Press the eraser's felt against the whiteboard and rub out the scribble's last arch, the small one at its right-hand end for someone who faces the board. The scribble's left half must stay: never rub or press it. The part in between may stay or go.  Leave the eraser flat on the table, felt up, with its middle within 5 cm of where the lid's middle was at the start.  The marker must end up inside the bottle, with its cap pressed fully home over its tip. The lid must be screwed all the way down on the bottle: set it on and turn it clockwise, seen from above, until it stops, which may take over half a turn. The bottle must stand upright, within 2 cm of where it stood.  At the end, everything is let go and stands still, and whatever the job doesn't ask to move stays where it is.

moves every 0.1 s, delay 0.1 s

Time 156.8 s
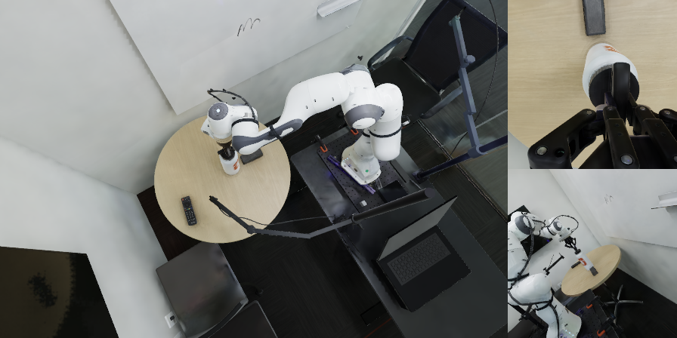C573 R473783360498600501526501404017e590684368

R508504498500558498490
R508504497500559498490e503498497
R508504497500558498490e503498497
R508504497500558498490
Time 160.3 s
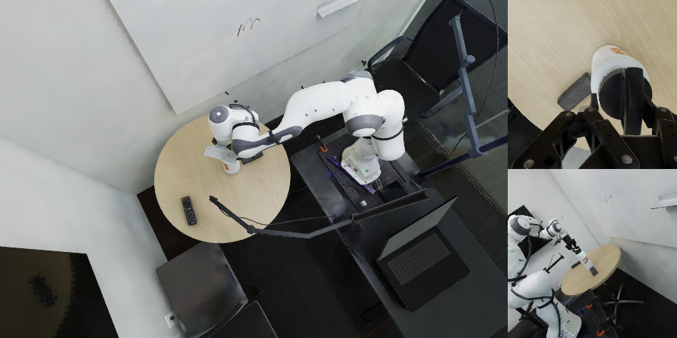C573 R476785360503600500405503530049e590684361

R502456506503486501500
R508447510505475501500
R523454520510458502508
R536464527513445502508
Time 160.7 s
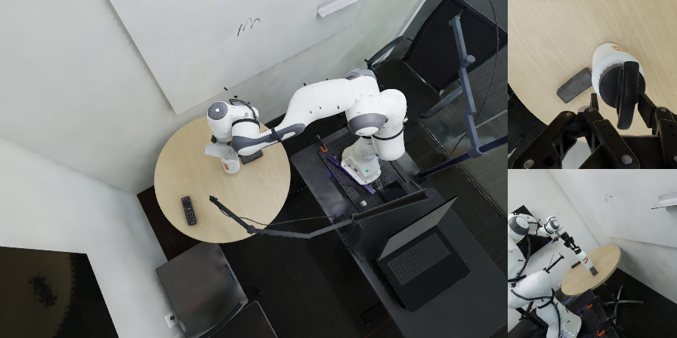C573 R476776361503600503401502517050e593682362

R550492533514439504514
R559515535514437506508
R562536535513438508513
R564548533511439509507
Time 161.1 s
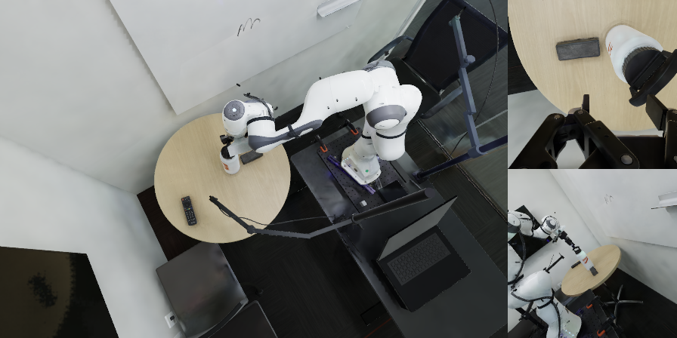C573 R487775370495599516408502462066e605674364

R560555530510440511512
R556557527508441512506
R547552523507446512509
R538547519506451512500
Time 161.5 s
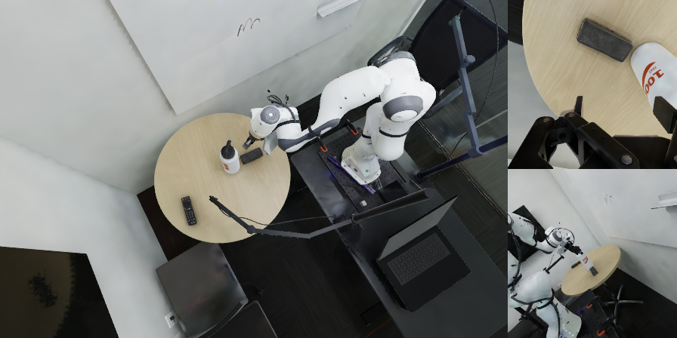C573 R503795379478596516443500418080e616670367

R525535514505459511505
R514525509504467510500
R503514506504477508500
R497510505504481507500
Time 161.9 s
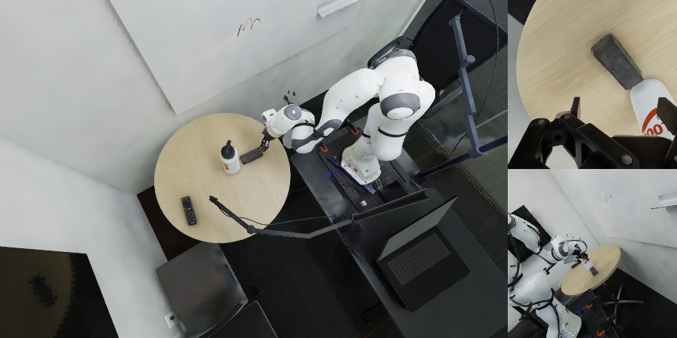C573 R513808382466594507477499403085e615670369

R494510505503482506500
R493513506502481507500
R493517508502480508500e482513546
R491527508501474509500e475523568
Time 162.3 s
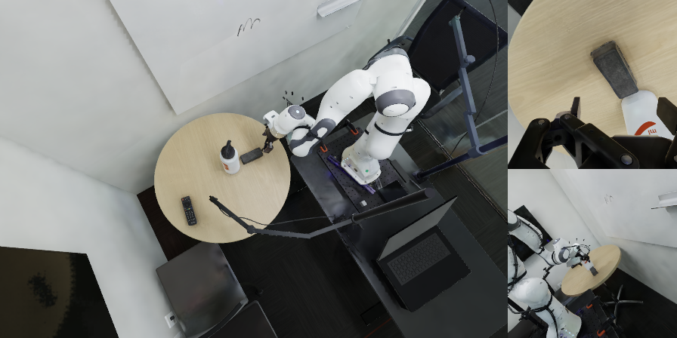C573 R515813382463593502492500400085e611672374

R489535505500469511500
R483542501498466512500
R477546496497465513500
R470539493496472512500
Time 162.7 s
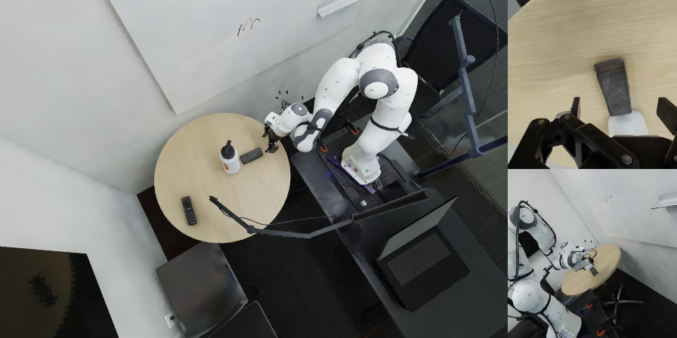C573 R518825384460591492521501402085e605679392

R465531492497479511500
R465520495498487510500
R468512498500492508500
R473505500501495507500
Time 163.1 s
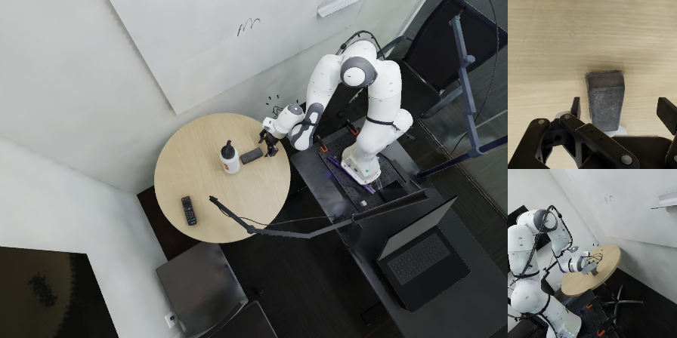C573 R514837381458589480539497408085e598692408

R476500502502496507500
R480495504503497506500
R482493506503497506500
R484492507503498506500
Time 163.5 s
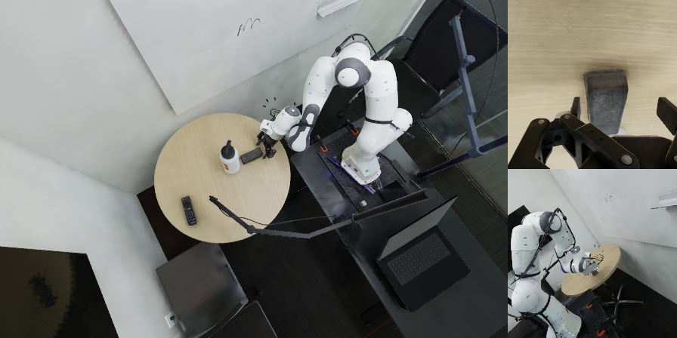C573 R512840379458588478540496409085e595695410

R485492507503498506500
R485492507503498506500
R485492506503498506500
R488493505502498504500
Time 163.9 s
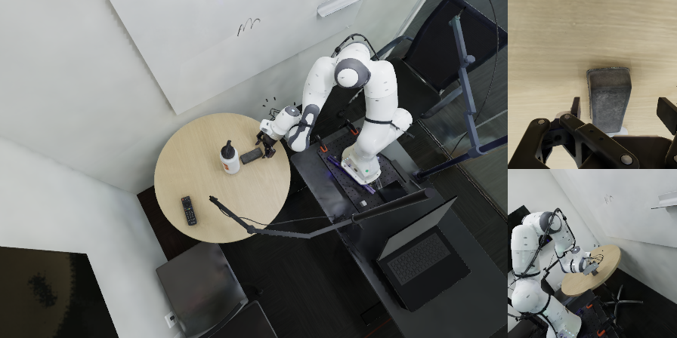C573 R510839380456587479540498409085e595696410

R492496503501498503500
R496498502
hold
hold
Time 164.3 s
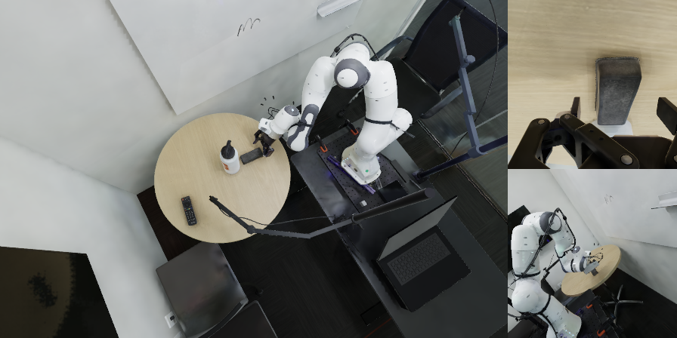C573 R508838381454586480542501409085e594696410

hold
hold
hold
hold
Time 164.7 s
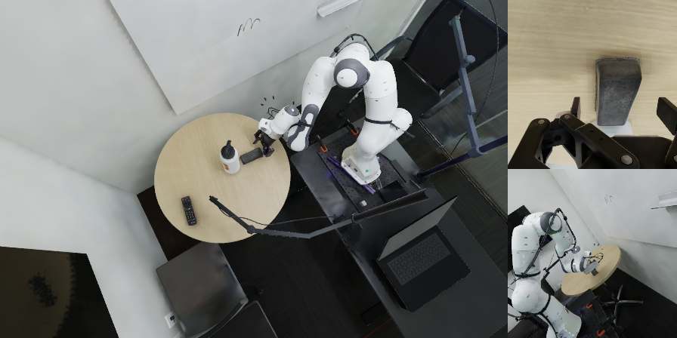C573 R508838381454586479542501409085e594696410

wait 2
R500499498
R500499498
R498501497
R497504496
R494510494
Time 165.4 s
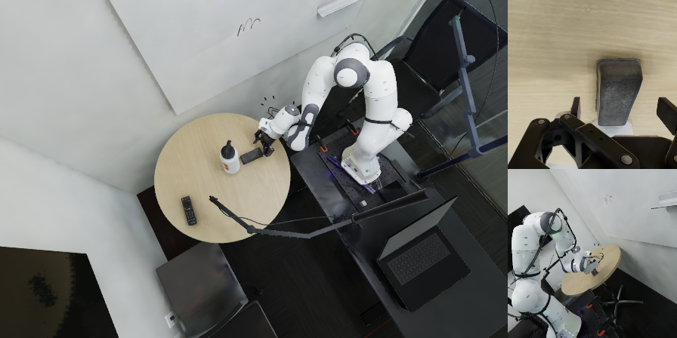C573 R508838381454586479542501409085e594696410

R490515492500499500500
R488518492
R487520494
R490517497
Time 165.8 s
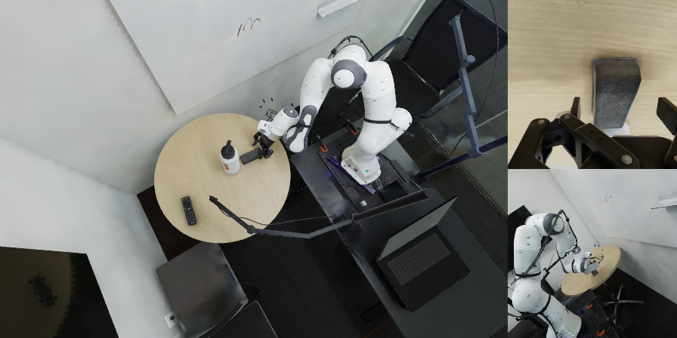C573 R506841379454586478544500410085e592699411

R492514500
R495509502
R496506503
R497504504
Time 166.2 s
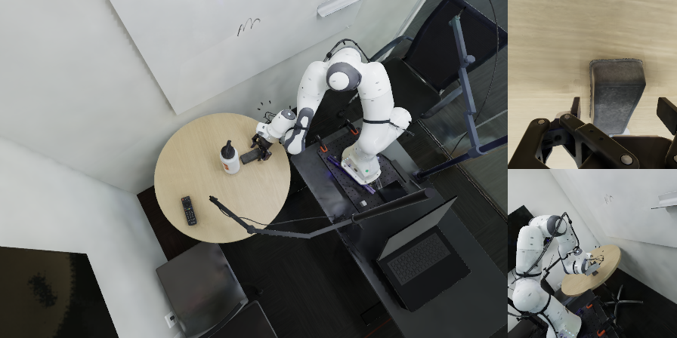C573 R504844378454586477544500410085e589702411

R498504503
R499504503502501499460
R499504503502501499460
R499503502502500499460
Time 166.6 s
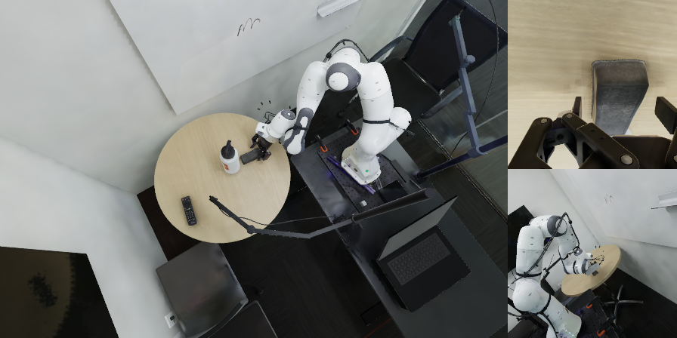C573 R504844378454586477544500410078e589702411

R499502501501500499460
R500500501501500500460
R501500501500500500460
R501500502500500500460
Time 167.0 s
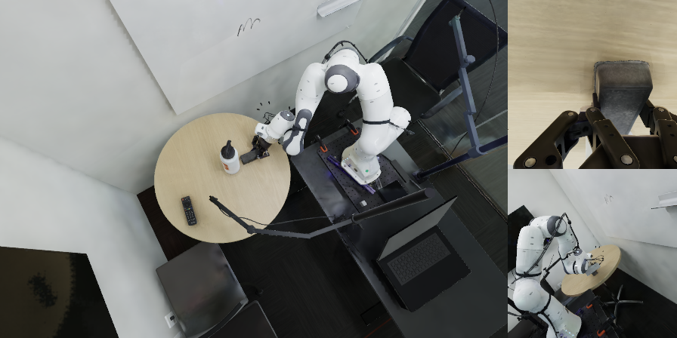C573 R503845378454586478544501410045e588703409

R502500501500500500460
R502495501500500500460
R502491501500500500460
R502478503502497497490
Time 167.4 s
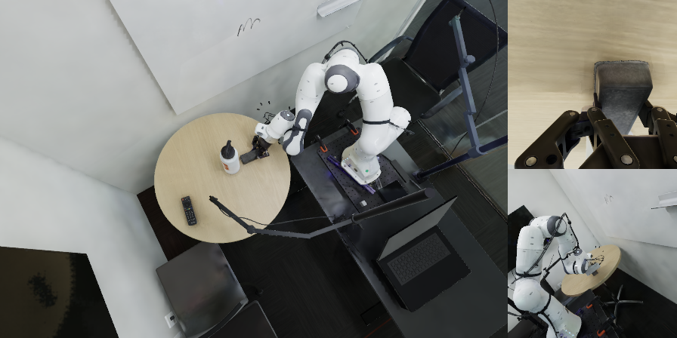C573 R503845378454586479544501410044e588702409

R503466505503494494490
R506448512507486488490
R509434521511479483490
R514424536517473480490
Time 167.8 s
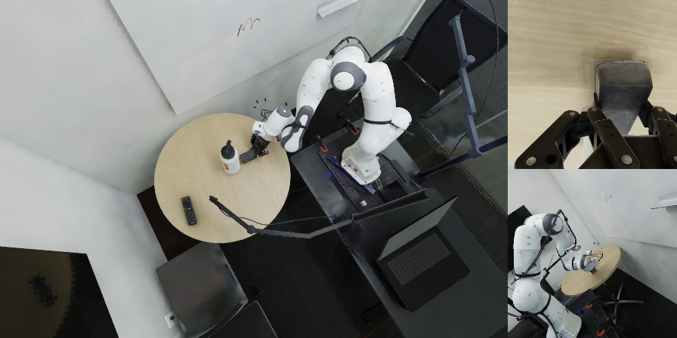C573 R503838379461589477550500414044e593696408

R519420549522470478490
R522421557525470479490
R523422560525470480490
R522424561526471482490
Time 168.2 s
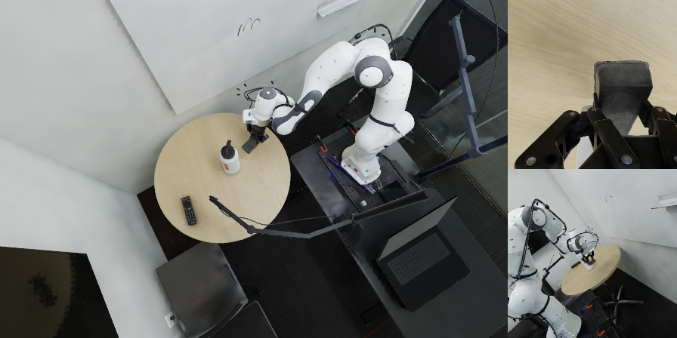C573 R505816391486598486574501432044e607682401

R522425563526471484490
R521425565527472486490
R521425566527473488490
R520426567527474490490
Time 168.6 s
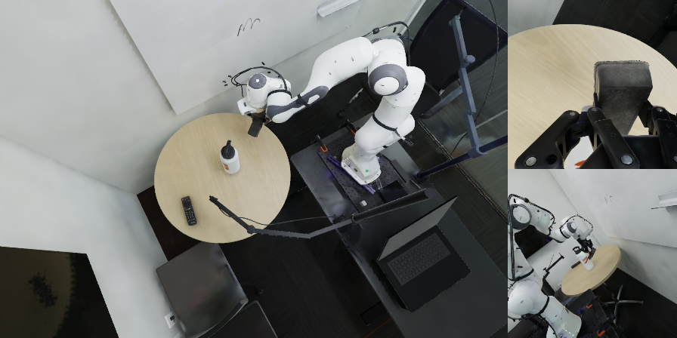C573 R510795408501600508591502458044e613674390

R521427567527474492490
R521426567528474493490
R523425568529474494490
R525424569530475496490
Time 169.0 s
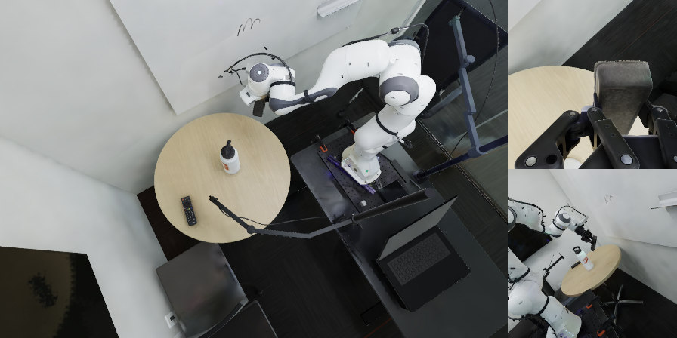C573 R513775427501595532599504485044e619670378

R526424569531475498490
R526426569531475500490
R527427567531475502490
R527429564530475503490
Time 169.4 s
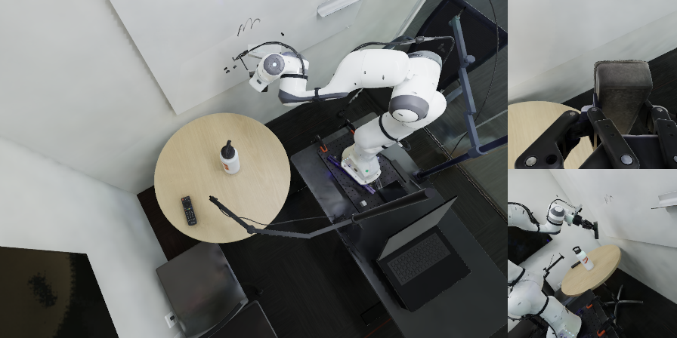C573 R516752447489582556599505513044e627667363

R527430562529474505490
R525437555526476505490
R523444549524478506490
R518461535518484504490
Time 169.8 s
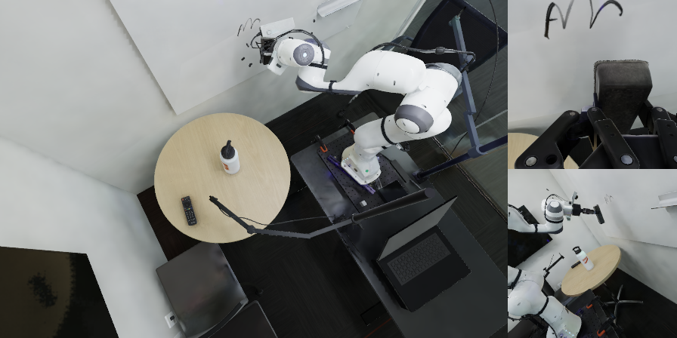C573 R520730466466562570592505540044e633667354

R514475524513488503490
R508490511507493500490
R505498504504496499490
R504502500
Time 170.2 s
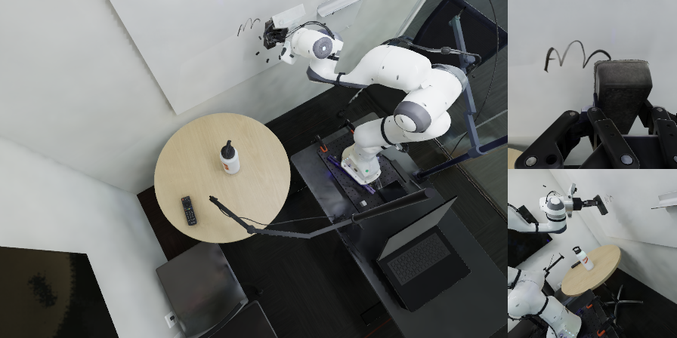C573 R523720474455551573586503551044e634667354

R504504500
R505505500
R505505500
R505504501
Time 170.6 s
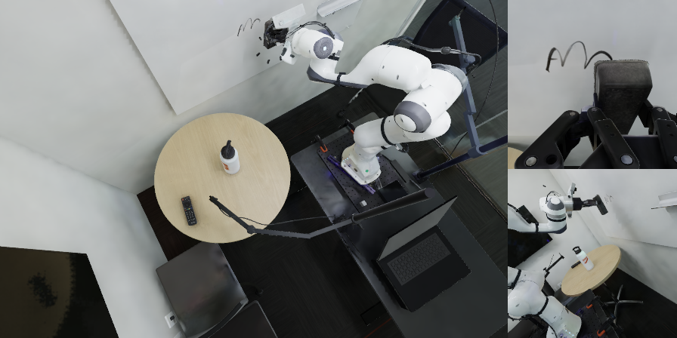C573 R523720474454551572585502553044e634667354

R505502501
R503500501
hold
hold
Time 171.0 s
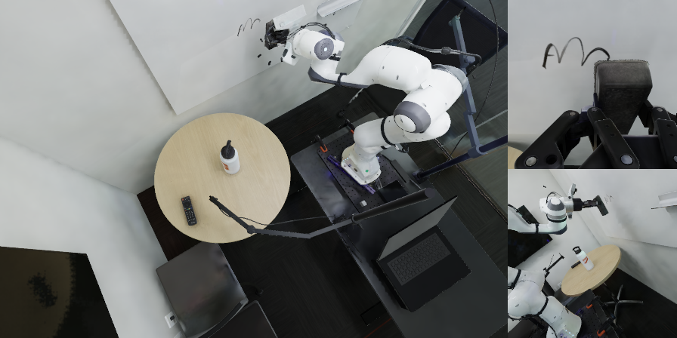C573 R525721474454551573585500553044e634667353

hold
hold
hold
hold
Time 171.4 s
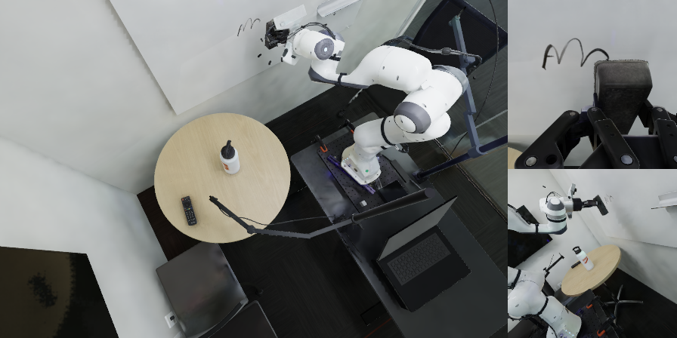C573 R525721474454551573585501553044e634667353

hold
hold
hold
hold
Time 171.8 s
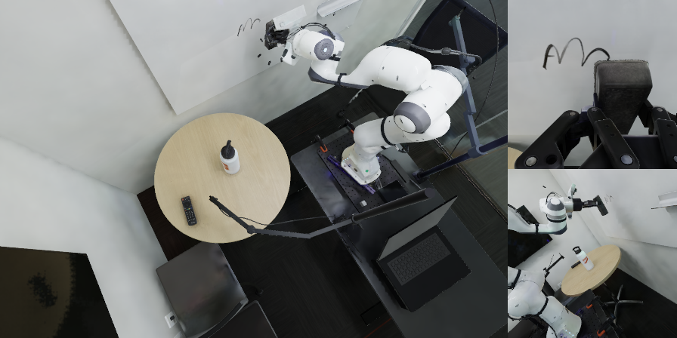C573 R524721474454551573585501552044e634667353

R496501504
R492501507
R480502517
R469502526
R462503533
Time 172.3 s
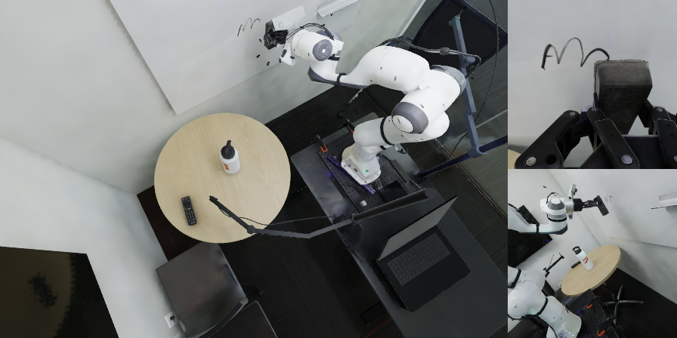C573 R523722475455550574585500552044e632667354

R459504539
R463502538
R467500534498500502490
R473499529498500502490
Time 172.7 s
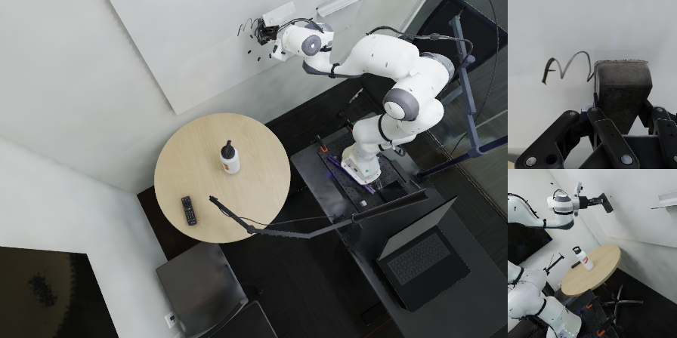C573 R515723483455550574585499552044e627667365

R478498524
R482498520
R485498517
R488499514
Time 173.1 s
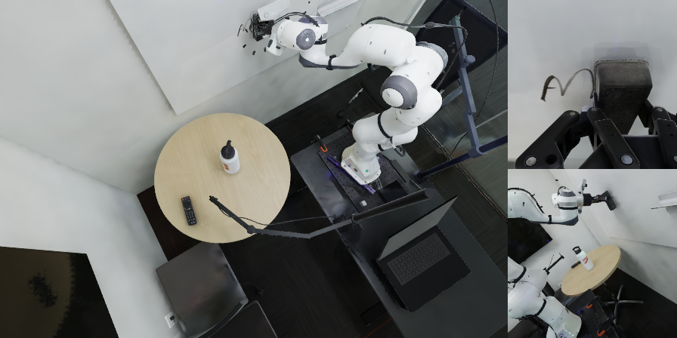C573 R511723488455550574585500552044e627667375

R490499512
R492500509
R494500507
R495500506
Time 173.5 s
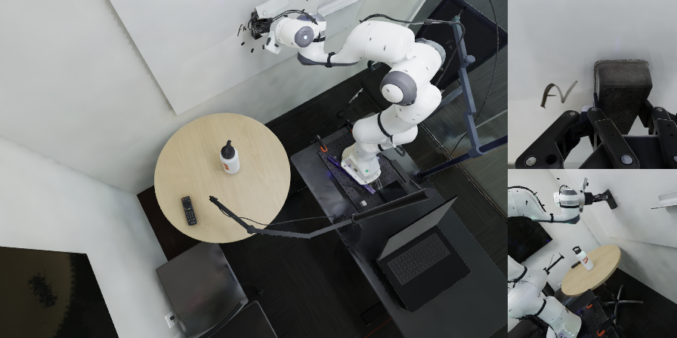C573 R509723490454550573585501553044e627668378

R495500506
R495500506
R495500506
R495500506
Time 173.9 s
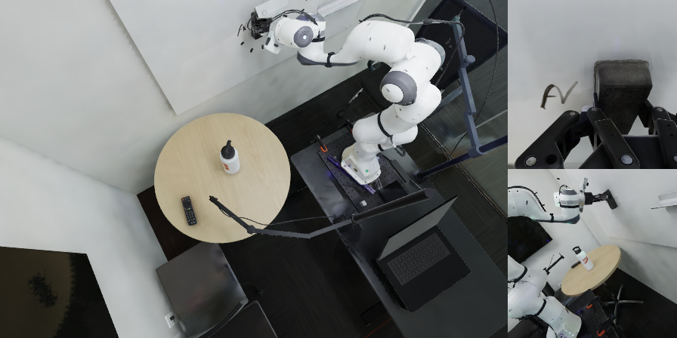C573 R509723490455550574585501552044e626668378

R495500506
R495500506
R495500506
R495500506
R495500506
R495500506
R495498506
R495496506
R496490505
R496485505
R496481505
R496477505
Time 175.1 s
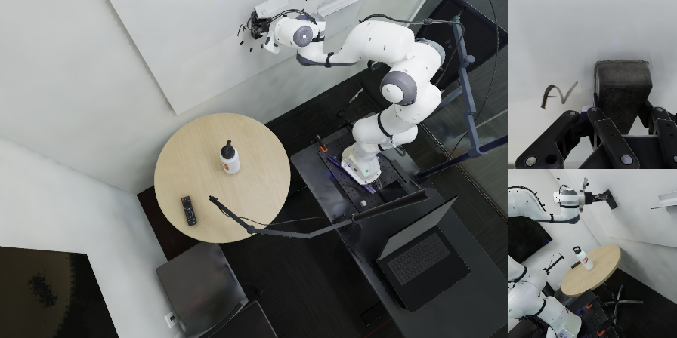C573 R509723490455551573586501552044e626668378

R497481506
R498485506
R499496507
R500504507
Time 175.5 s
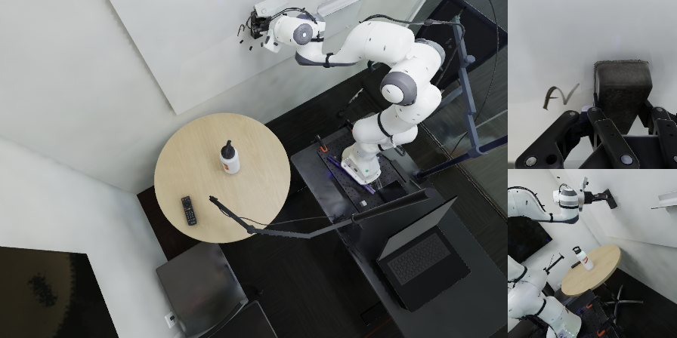C573 R509722490455552573586501552044e626668378

R501512508
R502520509500501501490
R503520509
R504518510
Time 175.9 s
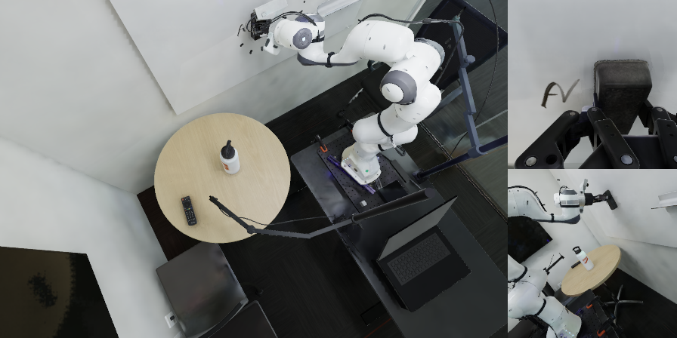C573 R509724490455550574586500552044e626668379

R505508510
R506499511
R507490511
R509482512
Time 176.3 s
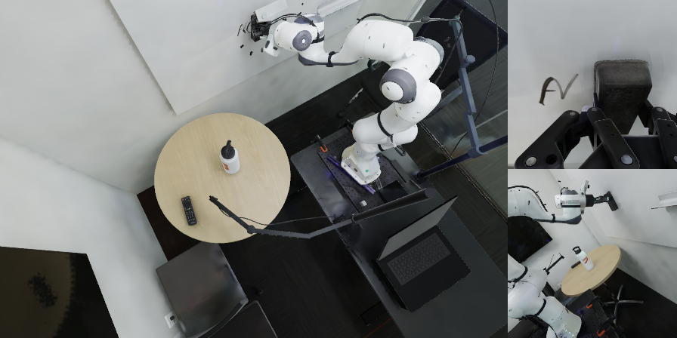C573 R509726490455550574586501552044e626668380

R511477509
R514473506
R517475498
R520479490
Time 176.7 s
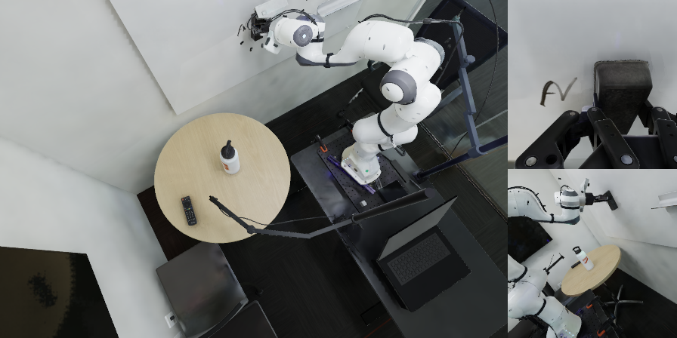C573 R509724490455552572586503551044e626668378

R520493478
R519508466
R516524459
R515532458500500499490
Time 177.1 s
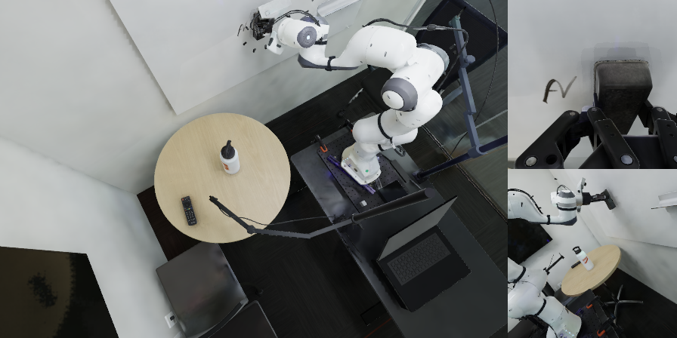C573 R512722486454551573585502552044e627667371

R513528466
R513521476
R512510487
R510503493
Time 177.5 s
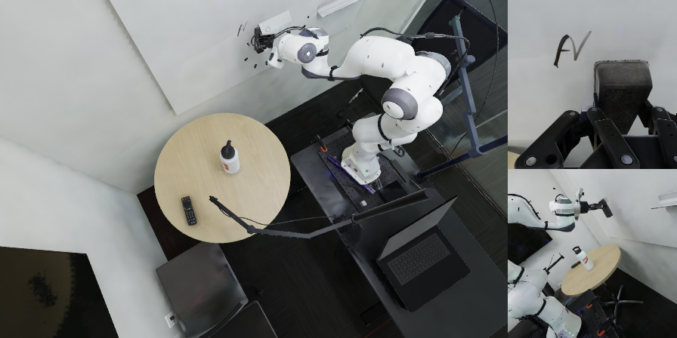C573 R513731477455552572585501552044e626667365

R508499496
R506498497
R506498497
R505498496
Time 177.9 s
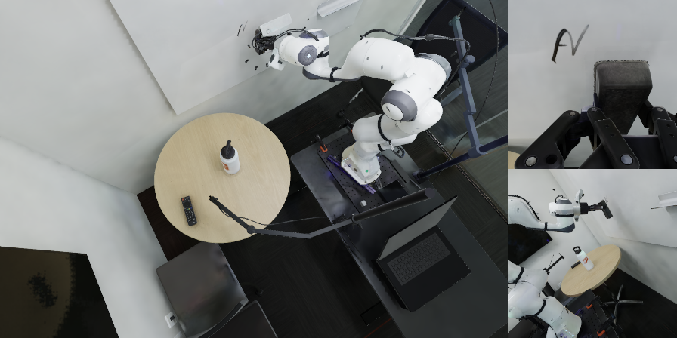C573 R514732476455552573586501552044e626667363

R505498497
R504498497
R503498498
hold
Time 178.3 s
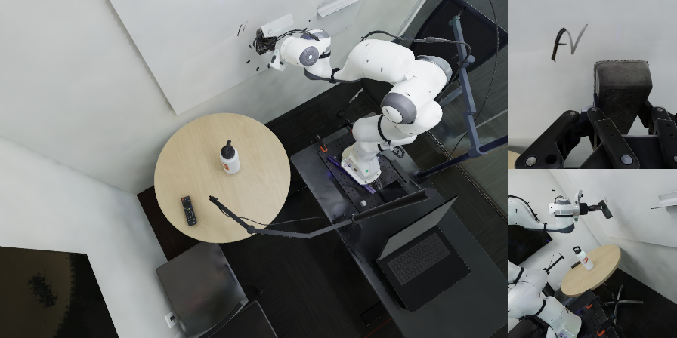C573 R515731475455551573585501552044e625667361

hold
hold
hold
hold
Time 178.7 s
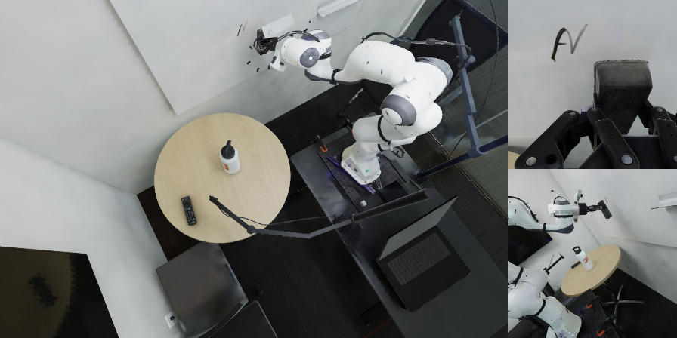C573 R515731475455551574586501552044e625668360

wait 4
R498501500
R498501500
R498502500
R499503497498502499490
R501503495495506498490
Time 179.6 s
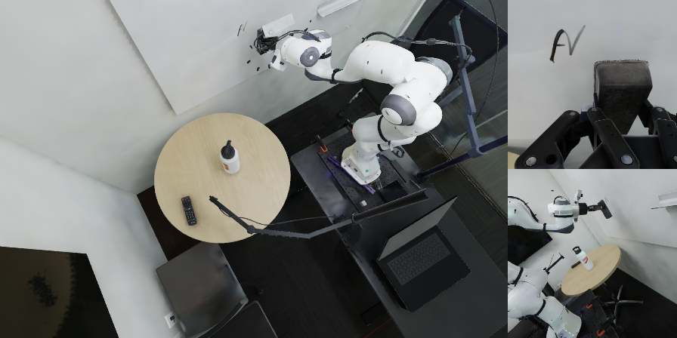C573 R515731475455551573586502551044e625668360

R505507488489516494490
R509511481483524491490
R510519468476533490490
R509522461471539491490
